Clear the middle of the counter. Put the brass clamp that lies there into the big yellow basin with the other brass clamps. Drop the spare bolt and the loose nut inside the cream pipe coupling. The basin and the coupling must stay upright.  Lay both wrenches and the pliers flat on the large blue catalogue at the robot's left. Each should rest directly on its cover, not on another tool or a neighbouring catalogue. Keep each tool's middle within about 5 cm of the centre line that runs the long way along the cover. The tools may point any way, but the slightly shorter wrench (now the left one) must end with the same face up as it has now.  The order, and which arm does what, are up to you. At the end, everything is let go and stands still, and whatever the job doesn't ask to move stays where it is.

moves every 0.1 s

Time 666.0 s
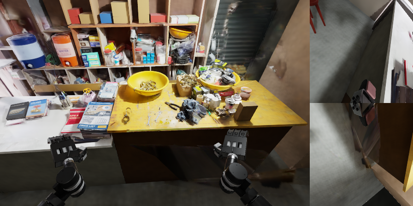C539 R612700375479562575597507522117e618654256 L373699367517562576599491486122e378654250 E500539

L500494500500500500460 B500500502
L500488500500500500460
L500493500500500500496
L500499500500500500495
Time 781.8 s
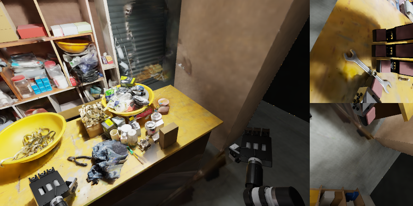C539 R616668353480562576598506521117e604657227 L378702326504560580599488504019e372658235 E500539

L500489500
L500494501
hold
hold
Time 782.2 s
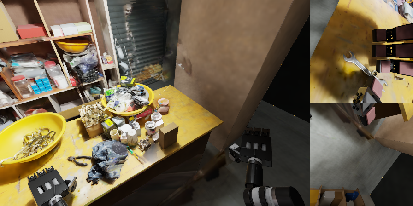C539 R616668353480562576598506521117e604657227 L379700326504559580599487504019e371658235 E500539

hold
L500494501500501500500
L501488501500503500500
L500492501
L501492502500502500500
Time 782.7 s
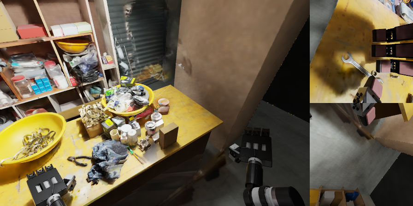C539 R616668353480562576598506521117e604657227 L379696327506560580599488501019e369657235 E500539

L502489503500503500500
L502488504500504500500
L502487504500504500500
L501491503
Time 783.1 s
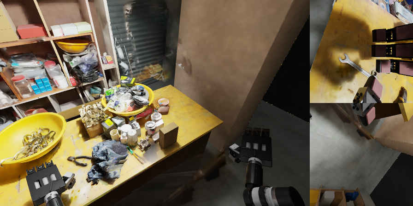C539 R616668353480562576598506521117e604657227 L380691328511560579599488496019e366657235 E500539

L503492504500502500500
L504490506500503500500
L504489507500503500500
L504489507500504500500
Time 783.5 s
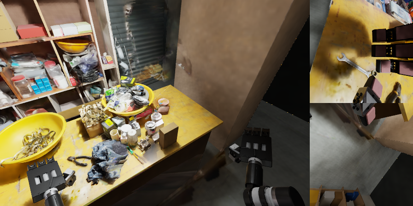C539 R616668353480562576598506521117e604657227 L382686331514560579599488491019e365656236 E500539

L504489507500504500500
L503491505
L504492506500502500500
L506492508500504500500
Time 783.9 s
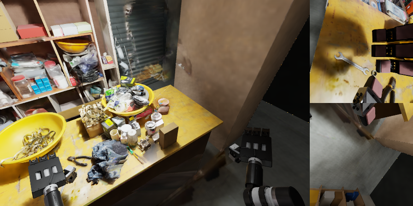C539 R616668353480562576598506521117e604657227 L383682333518560578598488487019e364656238 E500539

L506492509500504500500
L506491509500503500500
L506491509501503500500
L504494507
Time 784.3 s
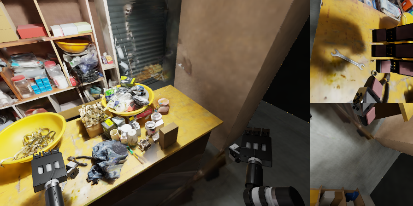C539 R616668353480562576598506521117e604657227 L386679337521560577598488482019e363655241 E500539

L505495507500503500500
L507494509500504500500
L506494510500503500500
L506494510500503500500
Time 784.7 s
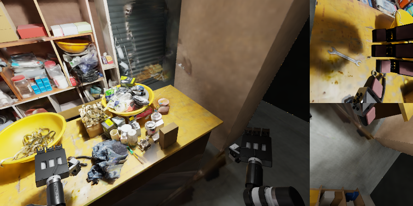C539 R616668353480562576598506521117e604657227 L388676341525560576597488477019e363655243 E500539

L507494510500503500500
L505495508500503500500
L506496508500503500500
L507496510500503501500e504501503
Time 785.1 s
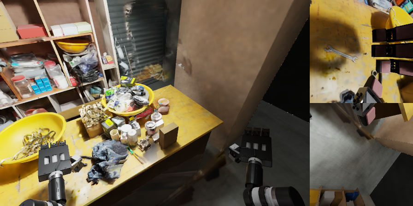C539 R616668353480562576598506521117e604657227 L391674345529561574595489472019e363654246 E500539

L507495511500503500500e504501503
L507496510500503500500
L507496511500504500500
L506497508
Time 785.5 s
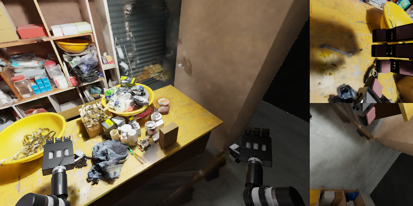C539 R616668353480562576598506521117e604657227 L394672350532561573594489468019e363654249 E500539

L505497508500502500500
L507498510500503500500
L507497511500503500500
L508497511500504501500
